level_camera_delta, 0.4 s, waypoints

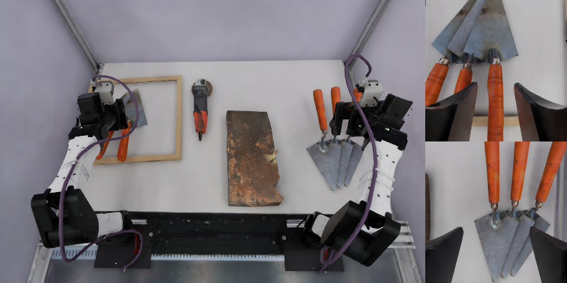R 401 751 458, -4 62 79, 100 1 5, 88. L -360 803 520, -4 62 79, 100 -1 6, 50. Camera 964, -3 88 47, 100 3 0

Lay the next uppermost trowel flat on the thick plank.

L483485500509503502499
